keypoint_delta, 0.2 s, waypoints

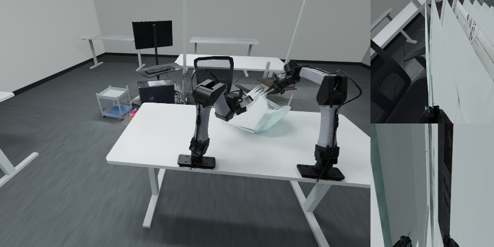R 548 483 1105, -57 71 41, 56 70 -44, 19. L 364 515 1028, 59 7 80, 60 63 -49, 2. Camera 715, 0 55 83, 100 0 0

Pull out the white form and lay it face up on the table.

R485525513496494503501501499 L500500500497497502503503498
